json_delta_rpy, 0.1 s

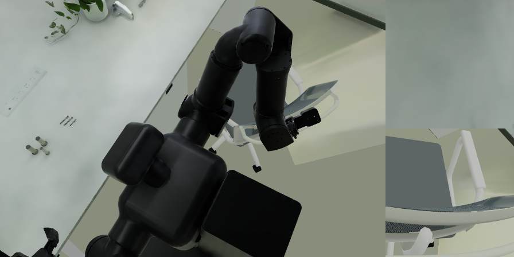R -220 -452 227, 10 -63 -77, -75 47 -47, 93. L 369 346 111, 77 -21 -61, -25 -97 2, 108. Camera -170 139 1272, 19 -35 -92, -88 -48 0

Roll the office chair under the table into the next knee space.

{"right": {"position": {"x": 1.1, "y": 0.1, "z": -1.9}, "rotation": {"roll": 0.1, "pitch": -0.3, "yaw": -0.2}, "grip": 0.75}}
